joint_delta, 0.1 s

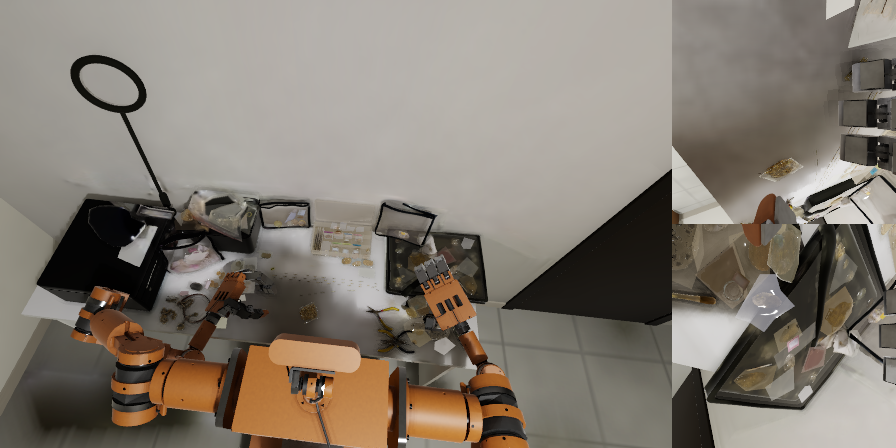R joints 71 -70 -72 -121 -78 -34 81, 397 -369 124, 17 -27 -95, -89 38 -26, 112, tips -128 -32 146, -221 -158 112, -197 -190 111, -170 -216 97. L joints -123 -39 20 113 78 -78 14, 325 243 77, -31 -71 -63, 78 19 -60, 75, tips -133 52 135, -167 137 129, -143 166 128, -118 190 105. Camera -89 -36 1356, 53 4 -85, 10 -99 2

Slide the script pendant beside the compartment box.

R502499498500500500503499t500500500i500500501r501500500 L478489517495481491503499t500500500i500500500m499501500r500500500
